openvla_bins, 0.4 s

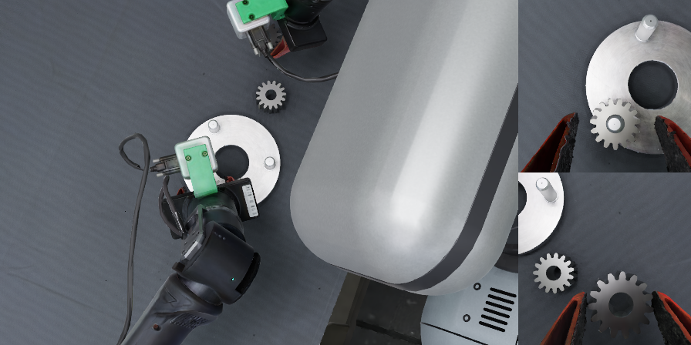R 9 -180 925, -42 31 85, -37 -92 15, 42. L -68 23 908, -12 -31 94, 96 -26 4, 51. Camera 960, 0 -17 -99

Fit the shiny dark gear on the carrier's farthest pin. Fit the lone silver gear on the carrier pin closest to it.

119 142 124 128 128 128 84 127 131 126 131 129 136 143
